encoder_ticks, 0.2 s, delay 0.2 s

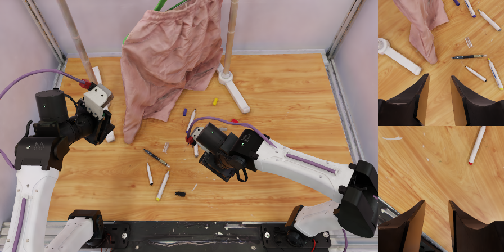R joints 56 79 61 -50 8 -2, 173 -89 126, 31 23 -93, 81 -57 13, 33. L joints -1 52 63 -48 27 27, 252 237 275, 70 -47 -54, -62 -78 -12, 30. Camera -171 -9 979, 50 3 -86, 0 -100 -3
2686,2949,2740,1474,2138,2028,33,2037,2640,2769,1500,2351,2360,30

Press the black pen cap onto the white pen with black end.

2769,3098,2856,1440,2132,2048,32,1998,2690,2838,1412,2298,2481,29
